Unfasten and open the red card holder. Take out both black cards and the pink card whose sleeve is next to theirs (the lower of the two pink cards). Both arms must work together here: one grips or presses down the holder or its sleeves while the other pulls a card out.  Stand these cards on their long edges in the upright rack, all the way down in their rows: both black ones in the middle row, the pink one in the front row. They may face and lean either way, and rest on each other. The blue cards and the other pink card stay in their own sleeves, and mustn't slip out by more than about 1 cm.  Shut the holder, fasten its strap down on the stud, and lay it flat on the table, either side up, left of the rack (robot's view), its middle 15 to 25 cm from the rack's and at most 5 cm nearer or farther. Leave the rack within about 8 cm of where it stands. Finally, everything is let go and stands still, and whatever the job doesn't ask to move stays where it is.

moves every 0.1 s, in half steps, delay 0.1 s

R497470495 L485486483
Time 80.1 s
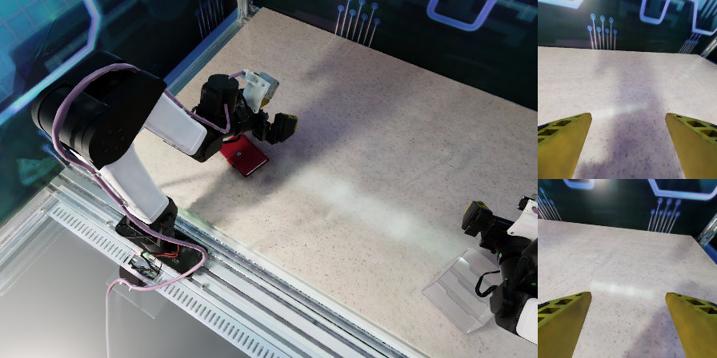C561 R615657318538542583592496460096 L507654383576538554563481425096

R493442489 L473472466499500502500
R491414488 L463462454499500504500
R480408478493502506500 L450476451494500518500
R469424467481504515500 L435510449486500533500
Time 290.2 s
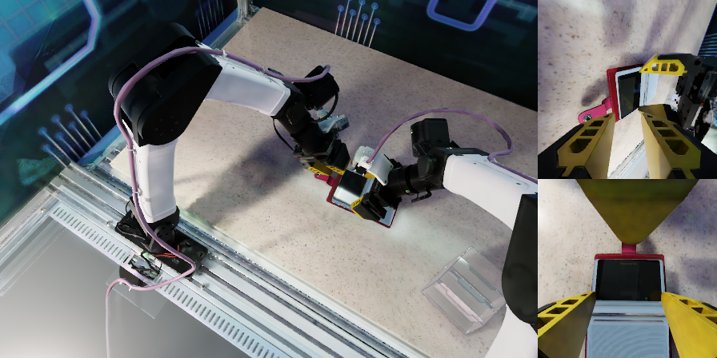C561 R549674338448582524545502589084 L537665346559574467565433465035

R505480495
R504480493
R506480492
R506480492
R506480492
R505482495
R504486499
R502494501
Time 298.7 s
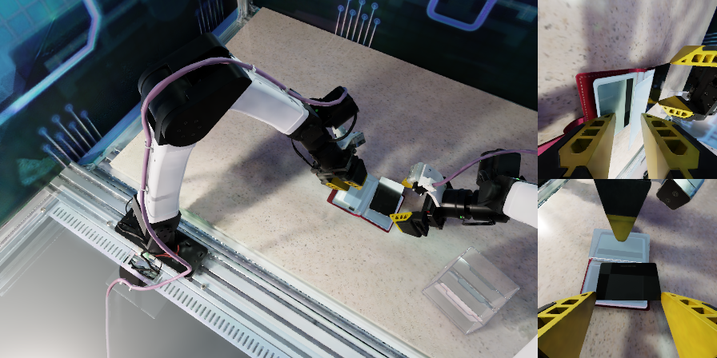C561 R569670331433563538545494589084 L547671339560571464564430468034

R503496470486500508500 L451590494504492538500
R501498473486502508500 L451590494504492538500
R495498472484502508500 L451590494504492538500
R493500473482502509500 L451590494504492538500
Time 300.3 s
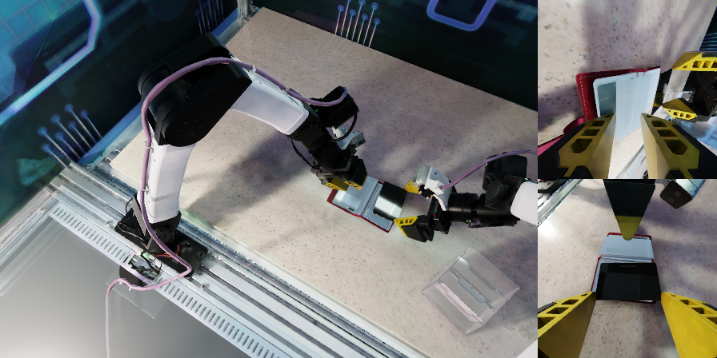C561 R569670328430563535545500589084 L547671339560571464564430468034

R503482497496506501500 L456574497504496532500
R507462494494510500500 L462558497505500528500
R509444487487518499500 L469542500506502521500
R513434480483524498500 L473526501506506517500
R517442471475532498500 L480512501505508511500
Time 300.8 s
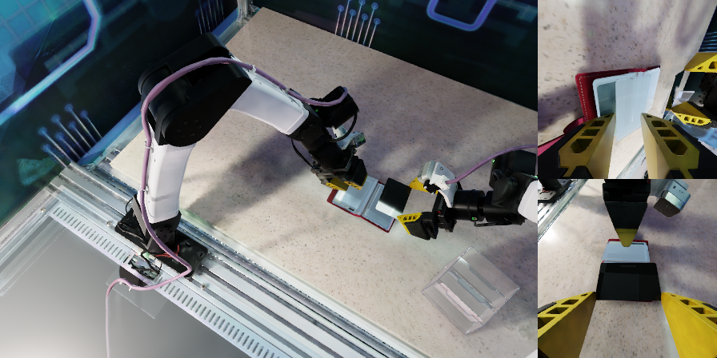C561 R569661327432563538550502587084 L546671339560572464563430467034

R520454460466540496500 L488496501504510507500
R522468451460544498500 L490482503503510503500
R523476444456548497500 L494468508504508499500
R526488440452548498500 L490448517505506497512
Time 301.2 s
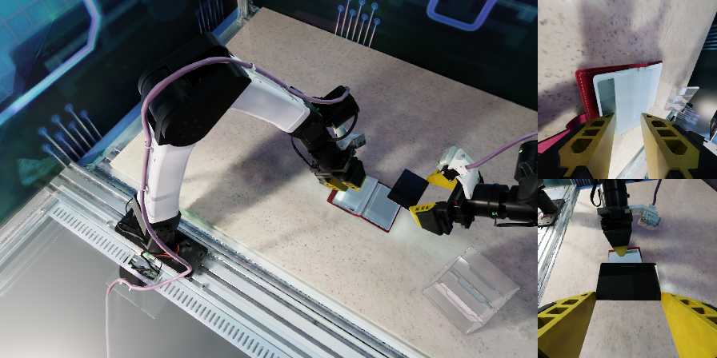C561 R572649323439566543565511576084 L545671338557573462564432464034

R526494440452550498500 L487428522505504497512
R526502440452550498500 L474422534505502495507
R524508442452550498500 L467420540504502491500
R525512444452550498500 L457448542493504475500
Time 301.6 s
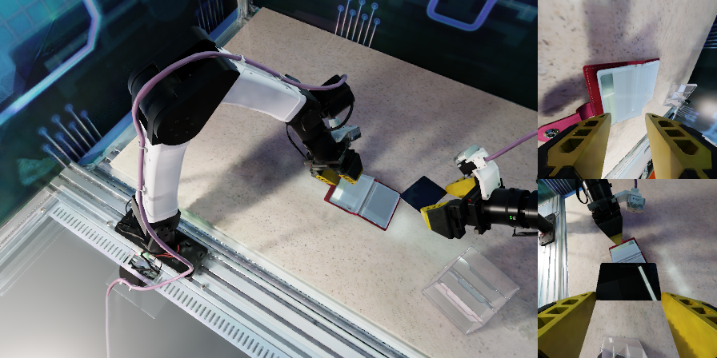C561 R575643316447573544579523557084 L540666342555574462565433464045

R527516445453550496500 L453472541486506460500
R527516445455550495500 L467484523517538448500
R529514445455550495500 L489482505554568436500
R531514444457550495500 L518468497586594424500
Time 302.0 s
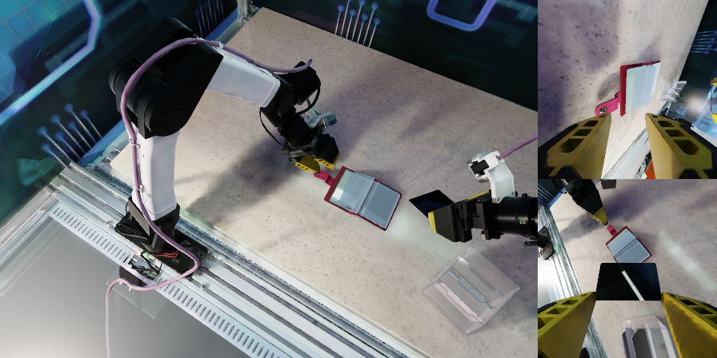C561 R577641310455580540589533533084 L531665349562566458553425460045

R531514444457550493500 L523470492601604418500
R532510446457550493500 L519474495607606418500
R532508448459550492500 L519476495611608417500
R534506450459550492500 L517478495611608417500
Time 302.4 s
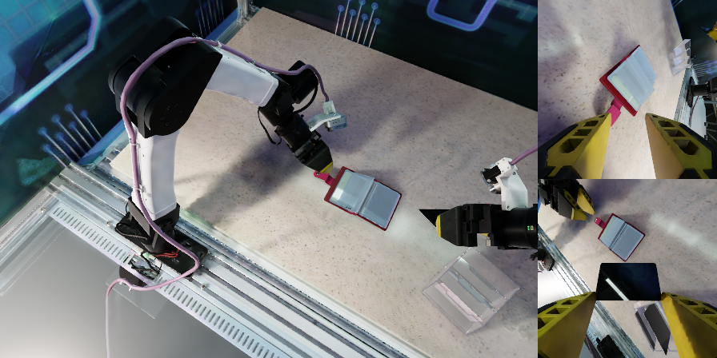C561 R579641302462586533592538506084 L531664348563565457499445416045

R537504453460548490500 L517478495613608417500
R537504451462548489500 L514492496583580437540
R537506451462548489500 L510506499553552457540
R536508447462548489500 L510504497528530472531
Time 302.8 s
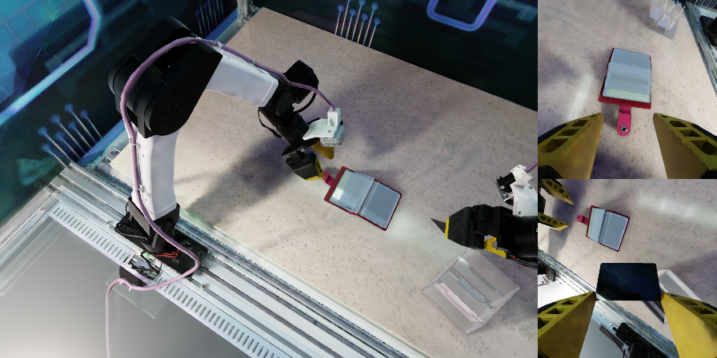C561 R582640296468591526590537479084 L531664348563565458453489412085

R536510449462548487500 L510500497516518481511
R536512447460548488500 L511498495509512485506
R536514447460548488500 L511496493503508489500
R534516450462546487500 L511496493502506491500
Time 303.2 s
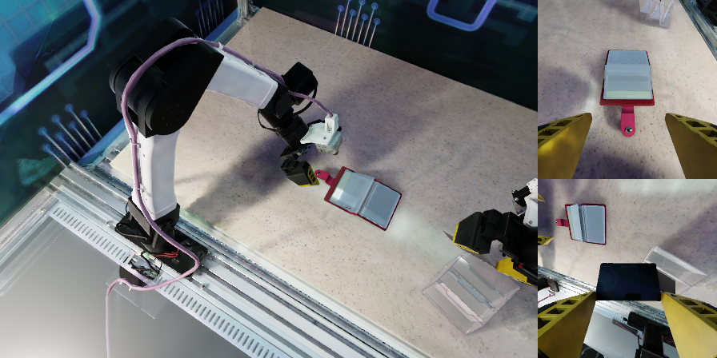C561 R584641290472595517583532454084 L532665348564565459448497415095

R534516454464540489500 L511496493500506492500
R531516459468534490500 L509496496500504494500
R527516468475522490500 L505498497
R524516473477518490500 L503498497
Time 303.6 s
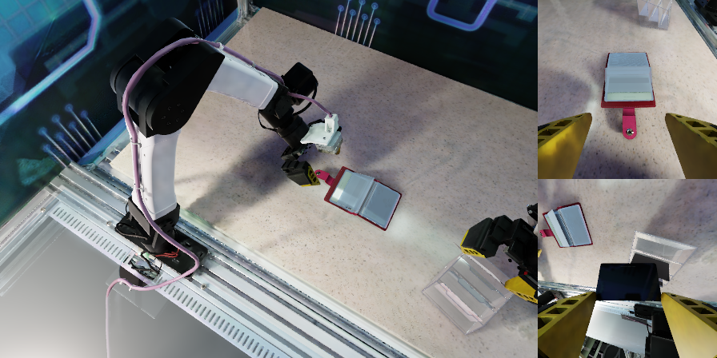C561 R586641285475596510573526437084 L532664348565563458447499415095

R524518473477518490500
R525518471475518490500
R525520469475520490500
R525522471475518490500
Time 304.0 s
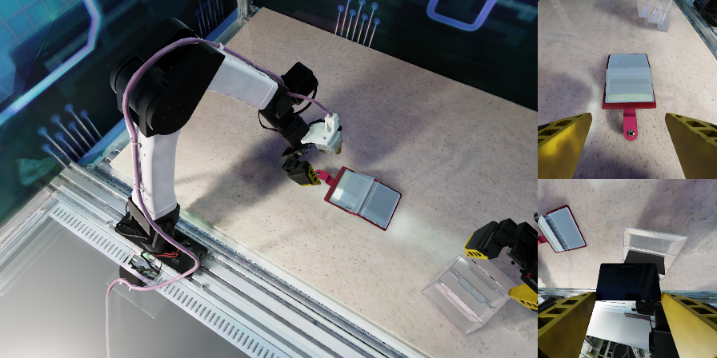C561 R587642283476597507567522429084 L533664348566562458446499416095

R523520476477512491500
R519520478479508491500
R518520481481504492500
R516520483483502492500
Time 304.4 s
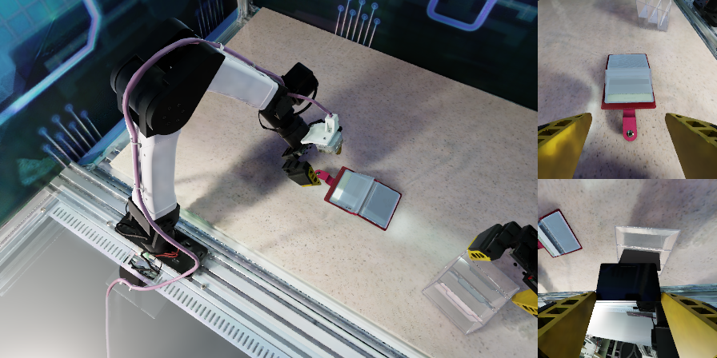C561 R588642282477597506564520426084 L533664347566562458446499416095

R516520483483500492500
R517520485483500492500
R515516486486500493500
R512510489490500494500
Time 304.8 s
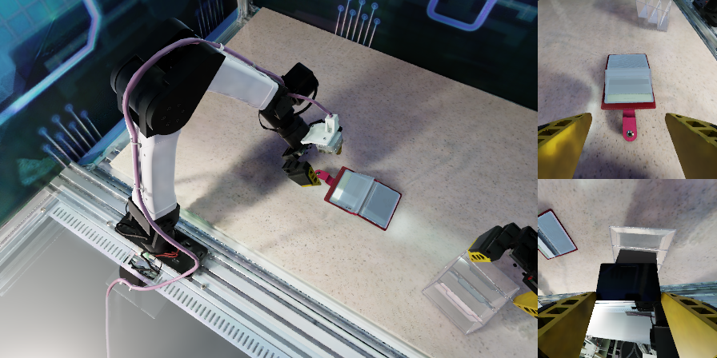C561 R589644281478598501564515425084 L533664347566562458446499416095

R506506492495500495500
R502504493
R499502496
R498502499
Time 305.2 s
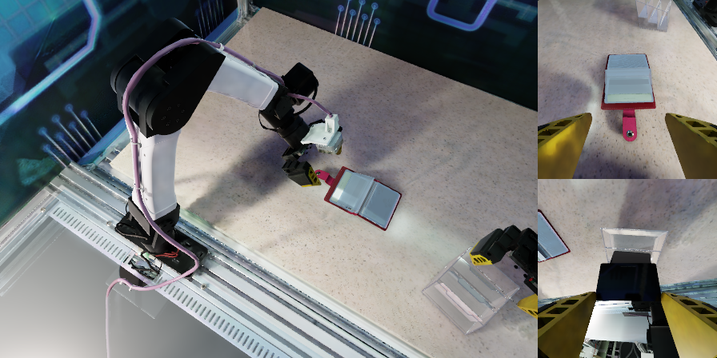C561 R590644280481598499564512424084 L533664347566562458446499416095

R496502499
R496502499
R496502499
hold
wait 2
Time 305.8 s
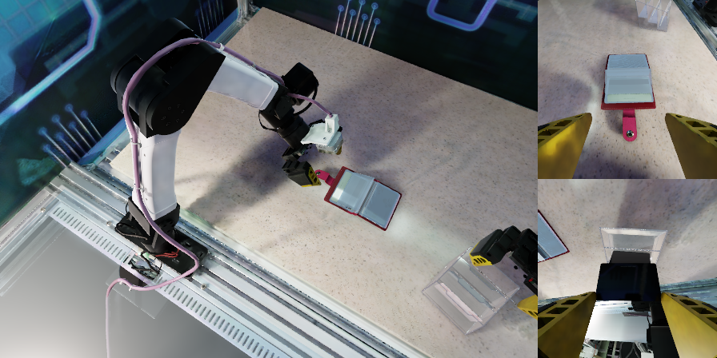C561 R590644280481598499564512424084 L533664347566562458446499416095

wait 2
R501510502497500505500 L506514498503498495495
R501520504491500506500 L514528496508494492495
R501528504486500510500 L514530498506494492490
R500532506484498510500 L519522510505494495490
